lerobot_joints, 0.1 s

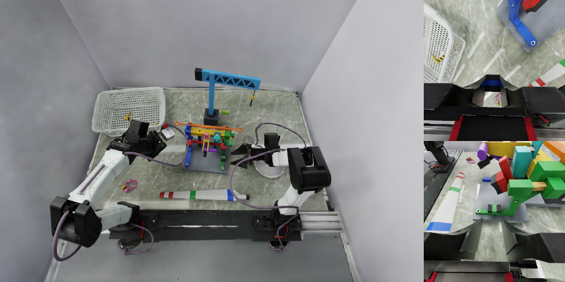R joints 4 99 32 19 -76 -46, 277 -125 64, 8 98 -18, 100 -8 -1, 48. L joints -15 68 52 -40 8 35, 275 227 136, 49 -29 -82, -74 -64 -22, 32. Camera -150 -2 952, 50 -2 -86, 0 -100 2
{"right_j1.pos": 4.3, "right_j2.pos": 99.1, "right_j3.pos": 32.5, "right_j4.pos": 19.4, "right_j5.pos": -76.4, "right_j6.pos": -45.9, "right_grip.pos": 55, "left_j1.pos": -15.2, "left_j2.pos": 67.8, "left_j3.pos": 51.7, "left_j4.pos": -39.9, "left_j5.pos": 8.5, "left_j6.pos": 35.2, "left_grip.pos": 37}

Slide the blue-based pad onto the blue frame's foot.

{"right_j1.pos": 4.3, "right_j2.pos": 99.1, "right_j3.pos": 32.5, "right_j4.pos": 19.4, "right_j5.pos": -76.4, "right_j6.pos": -45.9, "right_grip.pos": 56, "left_j1.pos": -24.5, "left_j2.pos": 58.2, "left_j3.pos": 41.2, "left_j4.pos": -25.7, "left_j5.pos": 2.2, "left_j6.pos": 18.9, "left_grip.pos": 0}
